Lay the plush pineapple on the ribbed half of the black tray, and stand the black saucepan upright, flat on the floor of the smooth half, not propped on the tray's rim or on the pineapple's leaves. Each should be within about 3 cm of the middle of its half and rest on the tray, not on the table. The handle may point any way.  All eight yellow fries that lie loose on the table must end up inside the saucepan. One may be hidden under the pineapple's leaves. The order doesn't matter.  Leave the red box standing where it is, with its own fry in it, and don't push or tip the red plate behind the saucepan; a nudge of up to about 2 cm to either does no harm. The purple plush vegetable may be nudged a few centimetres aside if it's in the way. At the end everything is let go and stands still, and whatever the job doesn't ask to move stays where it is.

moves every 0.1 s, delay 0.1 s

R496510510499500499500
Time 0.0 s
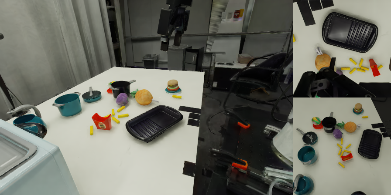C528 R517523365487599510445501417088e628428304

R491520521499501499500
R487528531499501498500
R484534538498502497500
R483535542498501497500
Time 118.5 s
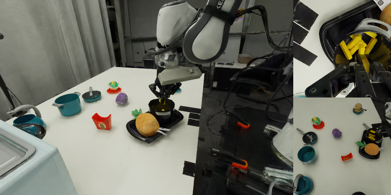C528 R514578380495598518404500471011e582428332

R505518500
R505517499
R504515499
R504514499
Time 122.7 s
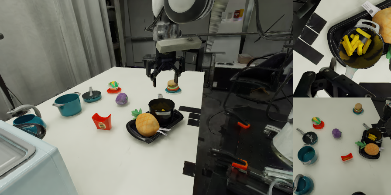C528 R516561379500600500404500472088e597425330

hold
hold
hold
hold
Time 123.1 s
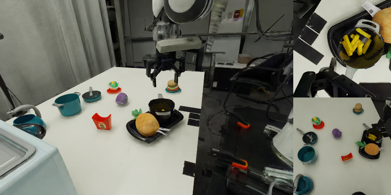C528 R516561379500600499404500472088e597425330

hold
hold
hold
hold
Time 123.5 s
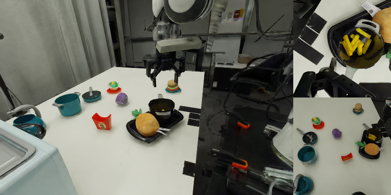C528 R516561379500600499404500472088e597425330

done
